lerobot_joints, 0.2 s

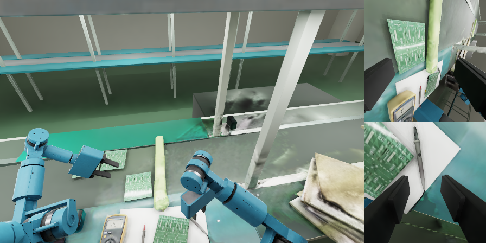R joints 137 -113 37 73 28 -116 -154, 398 -57 94, -1 -1 -100, 63 -78 0, 39. L joints -125 -91 73 -79 -45 109 -13, 566 324 139, 14 -77 -62, 12 -61 79, 72. Torso joints 255. Base. Camera 56 -1 773, 81 1 -58, 0 -100 -1
{"right_j1.pos": 136.7, "right_j2.pos": -112.7, "right_j3.pos": 37.5, "right_j4.pos": 72.8, "right_j5.pos": 27.8, "right_j6.pos": -116.5, "right_j7.pos": -154.2, "right_grip.pos": 54, "left_j1.pos": -124.6, "left_j2.pos": -90.7, "left_j3.pos": 72.9, "left_j4.pos": -78.7, "left_j5.pos": -44.6, "left_j6.pos": 108.8, "left_j7.pos": -13.4, "left_grip.pos": 100, "t1.pos": 254.6, "forward.pos": 0.0, "left.pos": 0.0, "turn_left.pos": 0.0}

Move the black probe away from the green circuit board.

{"right_j1.pos": 136.7, "right_j2.pos": -112.5, "right_j3.pos": 36.9, "right_j4.pos": 72.8, "right_j5.pos": 27.8, "right_j6.pos": -115.6, "right_j7.pos": -154.9, "right_grip.pos": 35, "left_j1.pos": -124.6, "left_j2.pos": -90.7, "left_j3.pos": 72.9, "left_j4.pos": -78.7, "left_j5.pos": -44.6, "left_j6.pos": 108.8, "left_j7.pos": -13.4, "left_grip.pos": 100, "t1.pos": 254.6, "forward.pos": -0.2, "left.pos": 0.0, "turn_left.pos": 0.0}
